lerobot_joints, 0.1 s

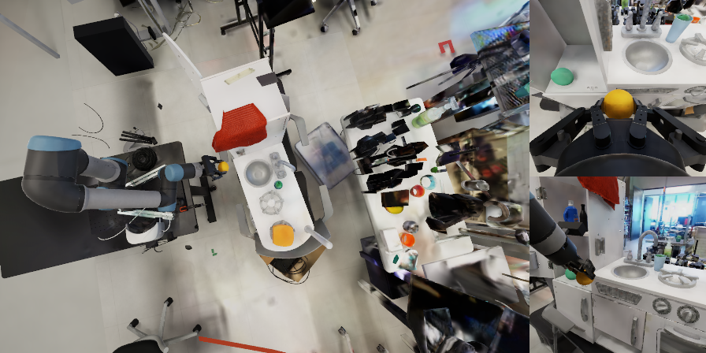R joints -193 -74 130 -184 -77 -17, 594 57 120, 64 9 -77, 14 -99 1, 52. Camera 787 -155 1200, 2 11 -99, 98 -20 0
{"j1.pos": -193.1, "j2.pos": -73.6, "j3.pos": 129.6, "j4.pos": -183.7, "j5.pos": -76.7, "j6.pos": -17.0, "grip.pos": 61}

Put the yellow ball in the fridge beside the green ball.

{"j1.pos": -182.0, "j2.pos": -62.1, "j3.pos": 133.4, "j4.pos": -209.1, "j5.pos": -82.4, "j6.pos": -6.9, "grip.pos": 14}
